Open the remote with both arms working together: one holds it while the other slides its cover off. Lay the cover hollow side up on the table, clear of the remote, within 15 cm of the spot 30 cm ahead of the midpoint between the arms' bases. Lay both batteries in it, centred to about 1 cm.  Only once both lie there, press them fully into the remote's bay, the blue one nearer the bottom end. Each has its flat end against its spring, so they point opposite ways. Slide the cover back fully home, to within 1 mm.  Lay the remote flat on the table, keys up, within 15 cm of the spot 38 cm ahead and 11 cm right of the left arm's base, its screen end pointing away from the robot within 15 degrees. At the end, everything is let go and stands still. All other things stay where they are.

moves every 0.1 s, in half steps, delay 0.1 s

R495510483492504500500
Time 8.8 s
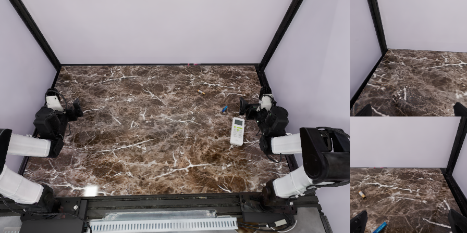C559 R588675381489519598599505510094 L388676376484522596599498517095

R487522466486508501500
R478534443476514501485
R476534431471520500485
R488528441475522499490
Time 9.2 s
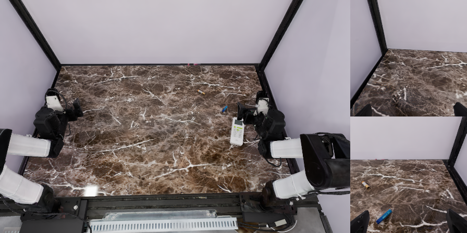C559 R583679374490528595600505509080 L388676376484522596599498517095

R496540438471528500500
R500556431465532499500
R499554435465528499500
R504548436469528498500
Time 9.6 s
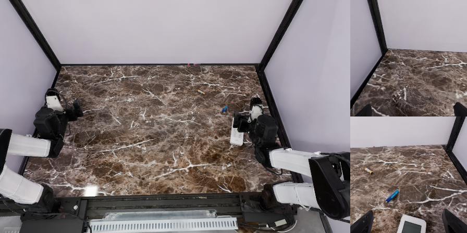C559 R578683364497541591600505501080 L388676376484522596599498517095

R511544443471528498500
R507542444473526499500
R508536449477524498500
R513524463484522499500
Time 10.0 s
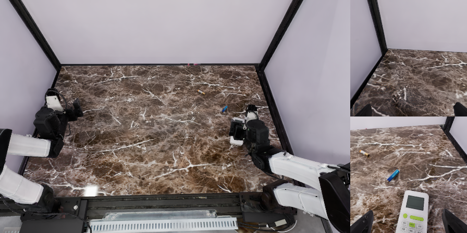C559 R577689356504552585600504493080 L388676376484522596599498517095

R513516471487520498500
R512508477491518498500
R507502482494516499500
R506496487496514501500
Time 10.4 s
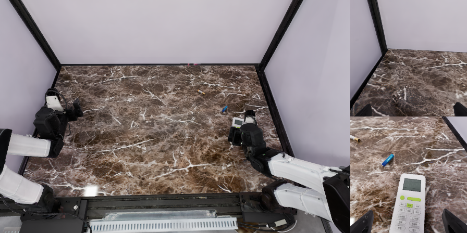C559 R577693351510559580599501487080 L388676376484522596599498517095

R504492491498514500500
R501488494500512500500
R500482498502512502500
R501478504504510501500
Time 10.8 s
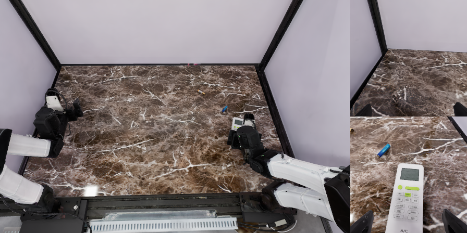C559 R577696348512563577599500485080 L388676376484522596599498517095

R504476507506510501500
R504474511506508501500
R502474512508506500500
R500472512508506500500
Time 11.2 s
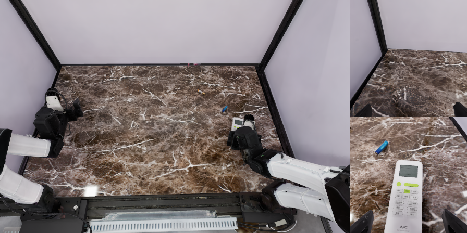C559 R577696347514563576599500483080 L388676376484522596599498517095

R500476512508504500500
R500486508
R502496502
hold
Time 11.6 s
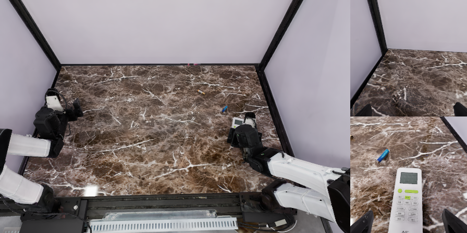C559 R577693349515560578598501481080 L388676376484522596599498517095

hold
hold
R500524512500506500500
R502540520500510500500
R500544522500510500500
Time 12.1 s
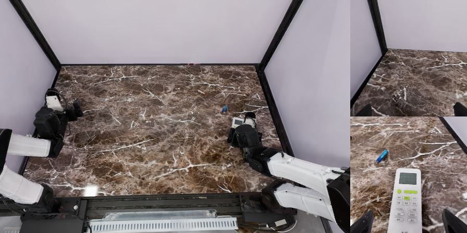C559 R578695349517561577598499479080 L388676376484522596599498517095

R501534526505510503500
R500514531514508507500
R500516531514508507500
R503516526511508506500
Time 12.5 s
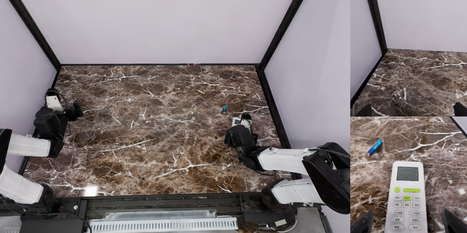C559 R577702352519562576597497477080 L388676376484522596599498517095

R506510521509508504500
R507508517507506505500
R507508517507504505500
R507512517505504503500
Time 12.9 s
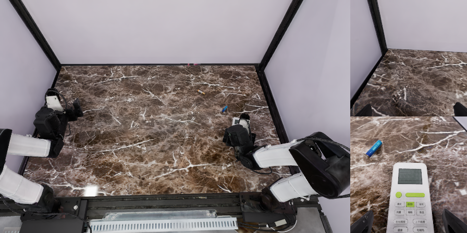C559 R577704354520561577597499475080 L388676376484522596599498517095

R507516515
R505514513
R503506514
R502502510
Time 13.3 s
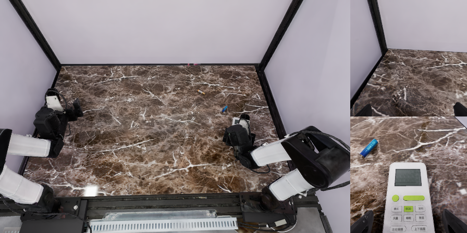C559 R578706355522561576596499474080 L388676376484522596599498517095

R502500508
R501500506
R501502506
R503504504
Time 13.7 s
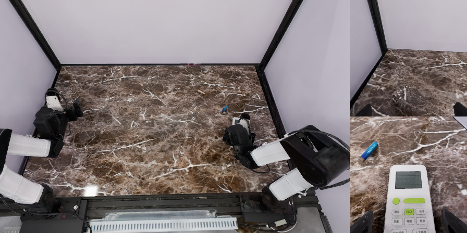C559 R578706356521560577596500473080 L388676376484522596599498517095

R501504504
R498504502
R496502501500496500460
R498502498500498500460
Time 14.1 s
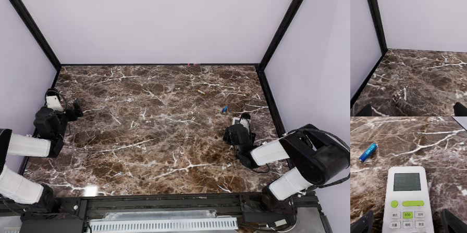C559 R578706356521560578596501473065 L388676376484522596599498517095

R500502498500498500473
R502502498500500500484
R502502498498500500484
R501502496498500500484
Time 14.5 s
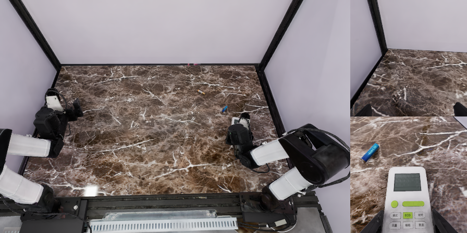C559 R578706356520559578597501474054 L388676376484522596599498517095

R501502496
R501502496
R501502496
R501502496
R501502496
R501502496
R501502496
R501502496
R502502498
R502502498
R504502497
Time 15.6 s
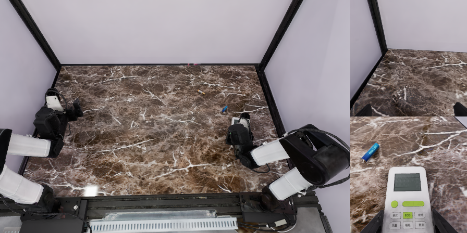C559 R578706356520560578597501474054 L388676376484522596599498517095

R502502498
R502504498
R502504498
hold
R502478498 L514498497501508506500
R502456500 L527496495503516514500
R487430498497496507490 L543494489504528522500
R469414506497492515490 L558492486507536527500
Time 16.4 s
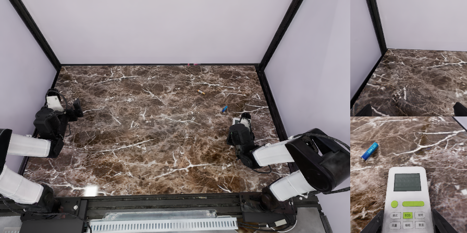C559 R578702355520561577597500475054 L390677375486522597599501514095

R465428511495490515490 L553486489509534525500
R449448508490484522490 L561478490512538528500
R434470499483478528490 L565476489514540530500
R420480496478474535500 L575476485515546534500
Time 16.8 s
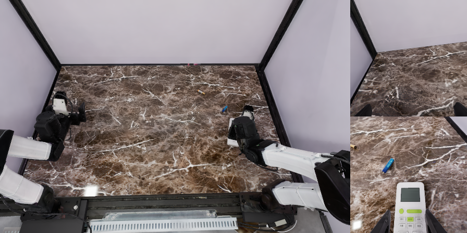C559 R573693355509564576598509480038 L397677374499521598599512498095

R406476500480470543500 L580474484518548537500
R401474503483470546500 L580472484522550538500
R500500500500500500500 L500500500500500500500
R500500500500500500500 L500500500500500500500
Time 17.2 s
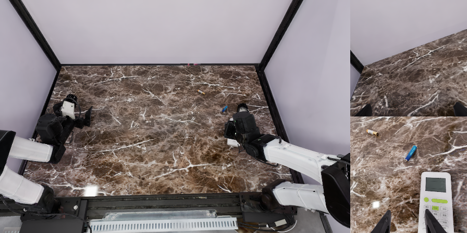C559 R564692355491571569597523489038 L406676372515518597595525480095

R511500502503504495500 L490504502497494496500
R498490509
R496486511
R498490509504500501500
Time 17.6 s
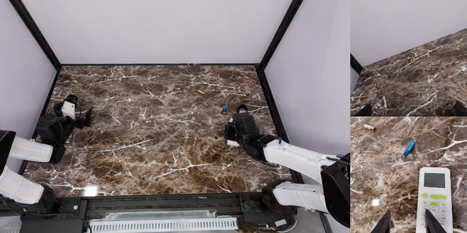C559 R566693353494572569597520488038 L405677372514519597595524482095

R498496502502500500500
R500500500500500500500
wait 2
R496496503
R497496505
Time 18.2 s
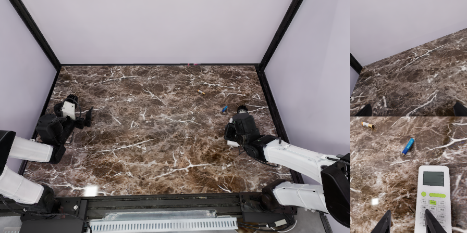C559 R566694353494573568597520487038 L405677372514519597595524482095

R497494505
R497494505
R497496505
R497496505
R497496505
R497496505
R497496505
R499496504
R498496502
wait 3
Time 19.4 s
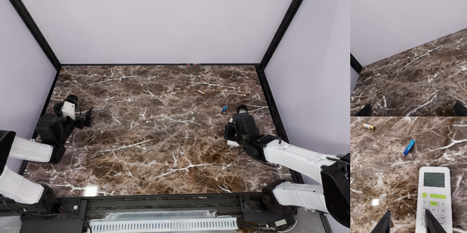C559 R566694353494573569597520487038 L405677372514519597595524482095

L500500500
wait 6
R509500496499504494540
R517504493496508489540
R526506489495512483527
R532508486492514479500
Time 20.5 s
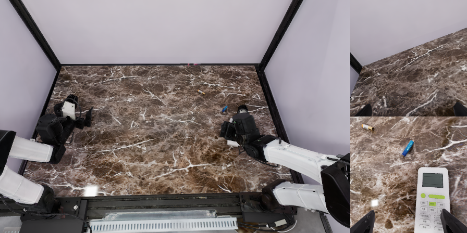C559 R567694353497573569597518485078 L405677372514520597595524482095

R530506486492512479500
R528504486492512479500
R526502489494512481500
R525500491494512481500
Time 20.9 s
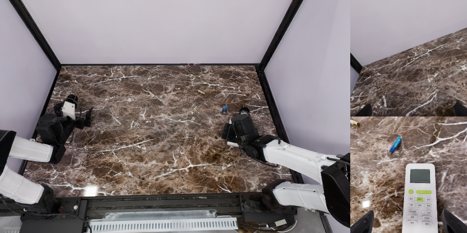C559 R571695351506574567598509481079 L405677372514520597595524482095

R525502491492512481500
R521502492493510485500
R515502495493508487500
R511504494494506489500
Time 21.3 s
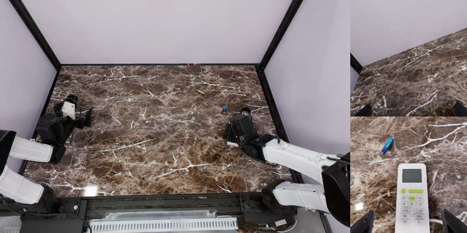C559 R573695350512575565597504477079 L405677372514519597595524482095

R507504496496504491500
R505502497496504493500
R505502497497504495500
R504502497497502495500
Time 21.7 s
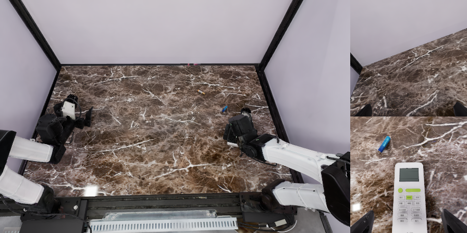C559 R573695350514575565597502476079 L405677372514519597595524482095

hold
hold
hold
hold
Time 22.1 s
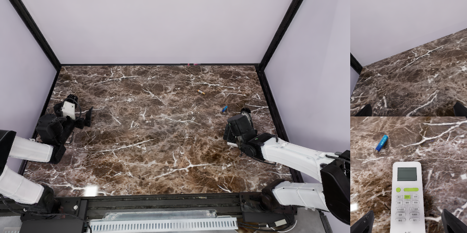C559 R574695350516575564597500476079 L405677372514519597595524482095

hold
hold
R502518510
R503534516498500500500
R502538518
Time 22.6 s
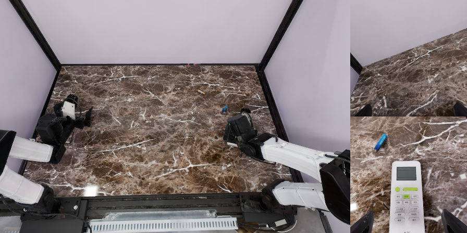C559 R574697350517576563597499475079 L405677372514519597595524482095

R502536520
R502528520505498503500
R504526518505498503500
R502528512
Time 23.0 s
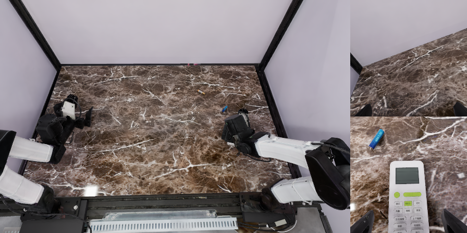C559 R574701353518576562597498474079 L405677372514519597595524482095

R504528507
R505526505
R505526505
R505526505501496504500
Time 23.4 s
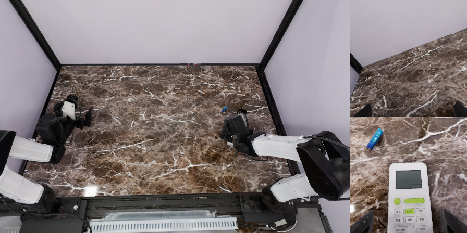C559 R574704354519575563596498474079 L405677372514519597595524482095

R504522501501496504500
R504518499499494504500
R501512496499494504500
R501512496499494504500
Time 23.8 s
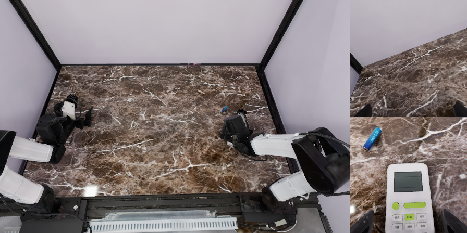C559 R574705355518575563596499474079 L405677372514519597595524482095

R503512493
R503512493
R503510493
R500504498
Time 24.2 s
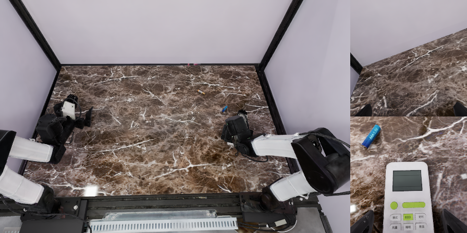C559 R575707355517576563597500475079 L405677372514519597595524482095

hold
R500500500500500500460
R500500500500502500460
R502500500500502500473
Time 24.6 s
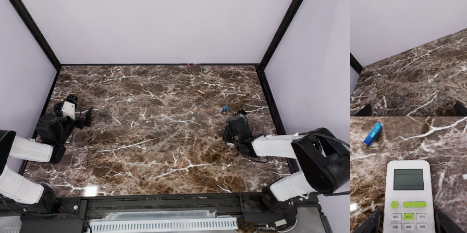C559 R574707355515576563597500476054 L405677372514519597595524482095

R502500498500502500484
R502500498500502500484
R502500498500502500484
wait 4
R502476500 L512500498503508505500
R502450500 L524498495506516511500
R487426498497496507490 L539494492509526516500
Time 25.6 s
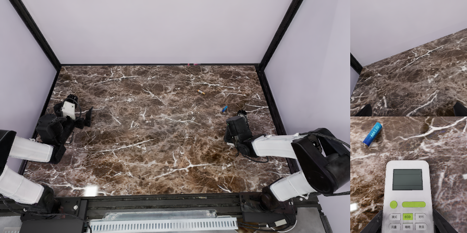C559 R575706354516577562597500476054 L405677372514519597595525481095

R468406504497492515490 L551490490513536522500
R463418509497490517490 L547490489512534520500
R445442501489484525490 L556490487515538524500
R431462493482478532490 L562490484517542525500
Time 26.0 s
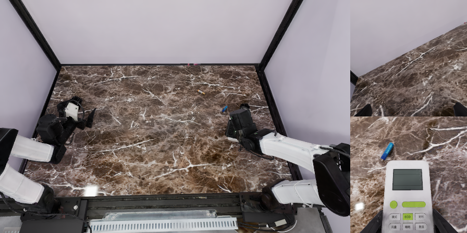C559 R572694355509576564597507478054 L410676371525516595589534471095

R415472490480472541490 L570488482520546529500
R404468497483470548490 L576486481522550530500
R398470498484470552490 L580484482526552529500
R394468499484468554490 L580480484528552529500
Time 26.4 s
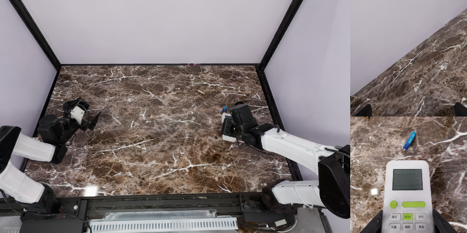C559 R561693354488582555597522488054 L418677369541514590577547457095

R390464501485468556490 L581476486532552528500
R390464501485468556490 L581470486534552528500
R391458503485468556490 L578472484536552527500
R391452507487468558490 L578476482536552526500
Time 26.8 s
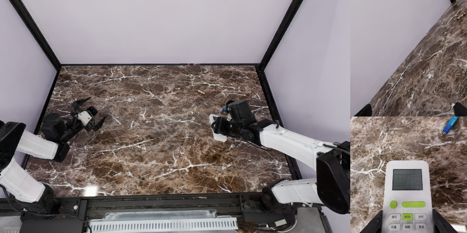C559 R549692352464582544591542496054 L427675367558510580560561449095

R388444512489468559490 L578480482538552525500
R388438512492468561490 L578480480537550523500
R388436512492468563490 L575480479539550523500
R388432510492468563490 L575480477539548521500
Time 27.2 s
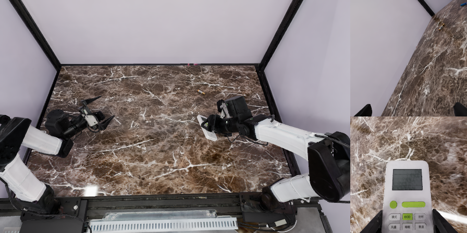C559 R537690352442576531579561500054 L437674365574506567542574448095

R386430510492466565490 L573482477540548518500
R385426509494466564490 L573486477540548518500
R385422507495464566490 L571486476542548516500
R385420505495464566490 L569486476542548516500
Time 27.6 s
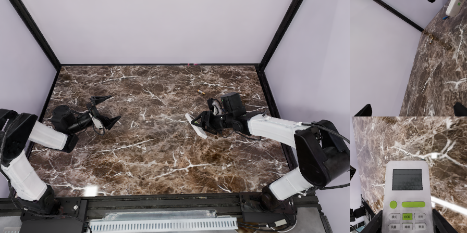C559 R525688353424562519563578500054 L446672364586502552525586455095

R384418501495462566490 L568486474542546514500
R385414496495462566490 L568490472542546514500
R389412496497462566490 L566494473541546512500
R395412494498462564490 L562498473537544511500
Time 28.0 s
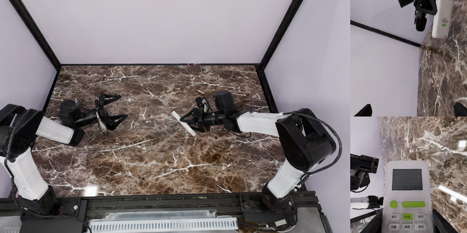C559 R510685353410542505542591497054 L455670361594498534512595472095

R419418494502468553490 L547502478526534509500
R429422494503470548490 L540504478522530508500
R439424492505472544490 L537506480518526507500
R442430493506474542490 L535508483514526507500
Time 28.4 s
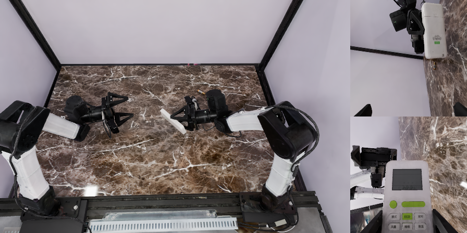C559 R500681354403524496525597495054 L460669360598496520507599486095

R449438490507474537490 L532510486511522506500
R463442489508478529490 L524510487505518505500
R467444490509480527490 L520512488503516505500
R471446489511482524490 L520512488501514506500
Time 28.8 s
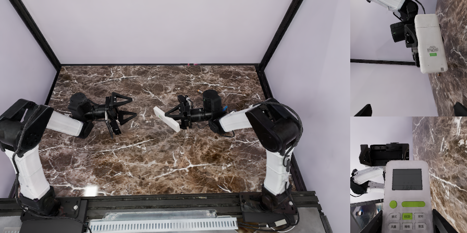C559 R495678354401513491514599493054 L463669359599496512505600494095

R469452490511482522490 L522510489503516505500
R469460488508482521490 L522510489503516505500
R469460488508482521490 L523512491501516506500
R473462489510484518490 L518512490499512506500
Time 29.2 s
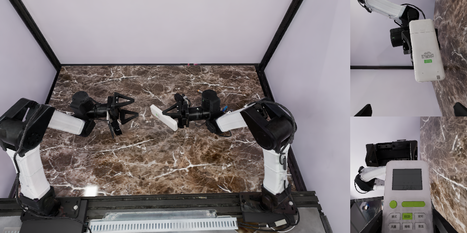C559 R492676354401507487508599492054 L465668358600496507504600499095

R482466489511486516490 L515512491497510505500
R488466490513488512490 L511514492493508505500
R490470492513490512490 L509512494493506504500
R490472492512490510490 L509512494493506504500
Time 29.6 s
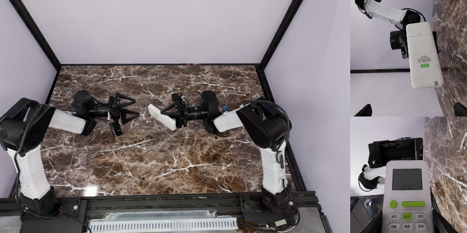C559 R491675353401504486505600491054 L466669358600497505503600500095

R490474492512490510490 L509510494493506504500
R491480494511492506490 L507508495493506504500
R493488493507494505490 L504508497495504503500
R497496496 L502506500
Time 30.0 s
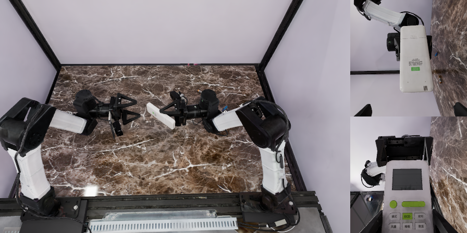C559 R489672353402500482501600496054 L467670357600498503502600498095

hold
hold
R500504502
hold
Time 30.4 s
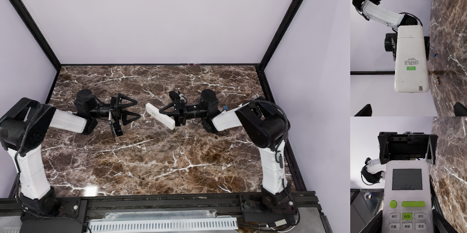C559 R489671352402500481501600497054 L467670357600499503501600497095

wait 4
L520498498
L538498497502504502500
L542500496
L541502500
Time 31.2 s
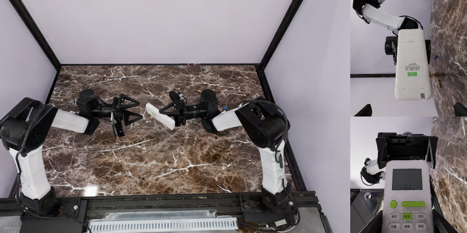C559 R489672352402500481501600497054 L472669356600499498501600499095

L530506506
L527508511496494503500
L521506512496494503500
L519504513496494503500
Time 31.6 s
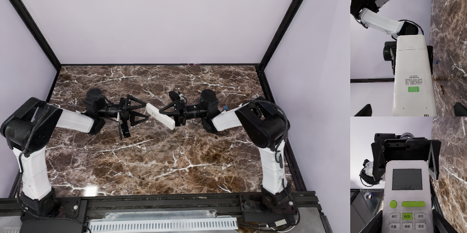C559 R489672352402500481501600497054 L476670355600499497501600499095

L516504511496494503500
L516504509498494502500
L518504509498494500500
L514504509498494500500
